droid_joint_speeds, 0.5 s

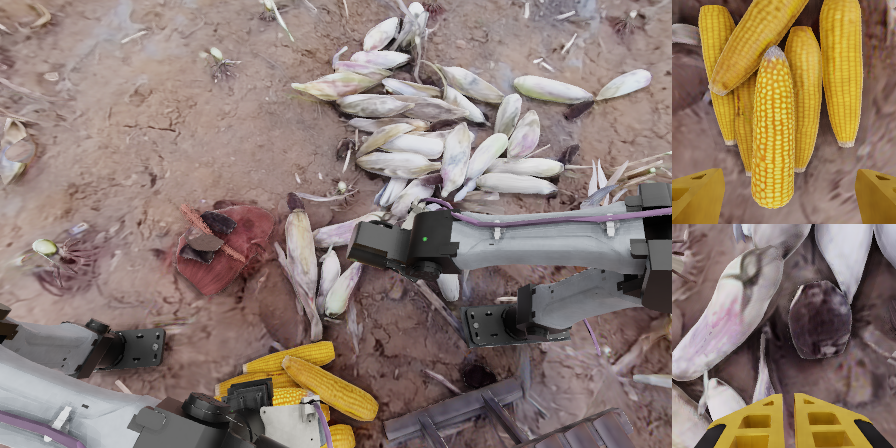R joints 72 90 55 -48 25 105, 154 -154 336, 44 -3 -90, -51 -83 -22, 2. L joints -115 98 83 -67 -5 -30, -131 84 403, 2 -17 -99, -100 -9 -1, 63. Camera -81 -1 991, 41 -6 -91, -7 -100 4

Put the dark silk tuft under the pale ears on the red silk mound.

[0.00, 0.00, -0.11, 0.11, 0.03, -0.01, 0.83, 0.00, 0.00, 0.00, 0.00, 0.00, 0.00, 0.32]
